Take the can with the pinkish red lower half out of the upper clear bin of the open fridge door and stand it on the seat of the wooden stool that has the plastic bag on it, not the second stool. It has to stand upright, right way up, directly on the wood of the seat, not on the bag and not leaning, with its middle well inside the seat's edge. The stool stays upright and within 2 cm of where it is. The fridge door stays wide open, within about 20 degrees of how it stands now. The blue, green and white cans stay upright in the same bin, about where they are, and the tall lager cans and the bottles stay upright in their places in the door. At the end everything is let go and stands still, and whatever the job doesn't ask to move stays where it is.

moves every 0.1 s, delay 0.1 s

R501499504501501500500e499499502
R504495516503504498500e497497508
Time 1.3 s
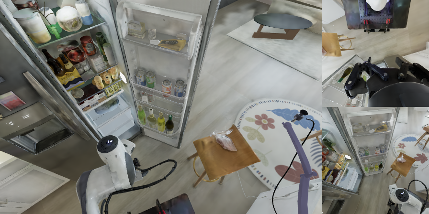C555 R453708297500600498406500467088e498626187

R509489536506509496500e493494518
R516481560511516493500e488490530
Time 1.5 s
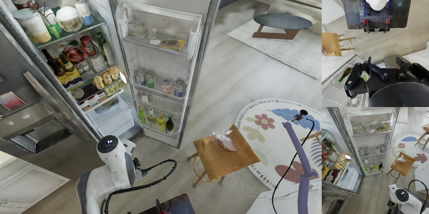C555 R454707298501600499405500468088e498626188

R523474583515522492500e483487544
R529470602518526490500e478486556
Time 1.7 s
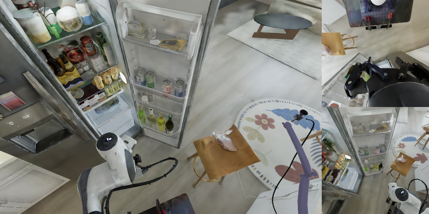C555 R456705305504600506403505475088e497625191

R534467617521529490500e475487567
R538465628523531490500e473490576
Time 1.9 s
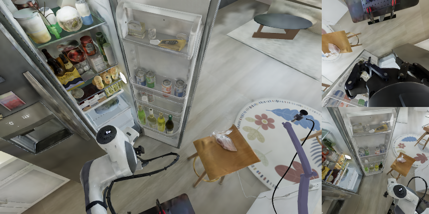C555 R461700319509598515401511488088e495623197

R527475596517523493500e478494561
R529474599518523493500e479498565
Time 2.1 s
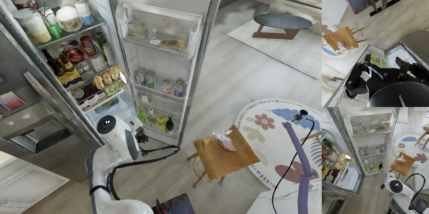C555 R466695336517595525401516504088e492622205

R533471608523525493500e479503568
R540465621528527493500e479508576
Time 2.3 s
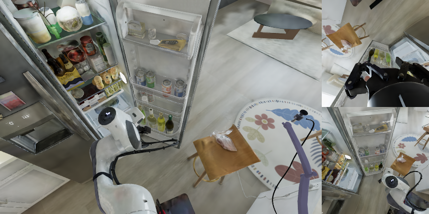C555 R470692349523592531403518516088e489621214

R543466627530526494500e480513581
R542470624531524495500e482519583
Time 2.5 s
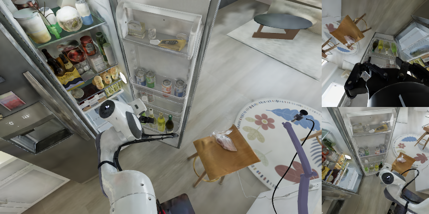C555 R476687365531586541407518531088e487622223

R539474617530521496500e484524580
R533478605528517497500e487527574
